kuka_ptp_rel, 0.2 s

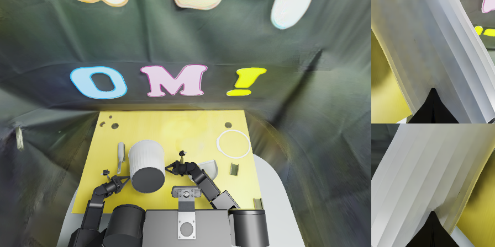R joints -14 3 36 -89 -80 -17 49, 370 115 195, 17 92 -36, 7 -38 -92, 0. L joints -21 -40 8 94 111 -7 -51, 317 328 200, 61 -72 -33, 11 -34 93, 0. Camera -102 -6 1347, 56 1 -83, -1 -100 -2

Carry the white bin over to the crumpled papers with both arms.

R: PTP_REL {A1 -2.77, A2 -2.36, A3 -1.99, A4 5.36, A5 -3.02, A6 -3.19, A7 1.68}
L: PTP_REL {A1 5.17, A2 -0.06, A3 -2.27, A4 -3.27, A5 4.07, A6 7.54, A7 -1.85}
